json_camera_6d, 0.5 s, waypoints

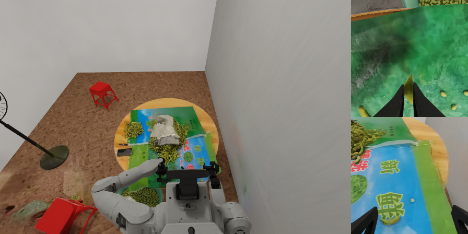R 306 418 1272, 1 -46 89, 100 -3 -3, 90. L -121 521 1280, -1 74 68, -100 -7 6, 11. Camera 1370, 0 -64 -76
{"right": {"position": [0.306, 0.418, 1.272], "rotation": [-0.040, -0.890, -0.455, 0.999, -0.031, -0.026], "gripper": 0.090}, "left": {"position": [-0.121, 0.521, 1.280], "rotation": [-0.097, 0.673, -0.734, -0.995, -0.073, 0.065], "gripper": 0.011}}

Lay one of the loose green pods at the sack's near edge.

{"right": {"position": [0.306, 0.418, 1.272], "rotation": [-0.040, -0.890, -0.455, 0.999, -0.031, -0.026], "gripper": 0.089}, "left": {"position": [-0.119, 0.571, 1.280], "rotation": [-0.291, 0.635, -0.716, -0.956, -0.221, 0.192], "gripper": 0.010}}
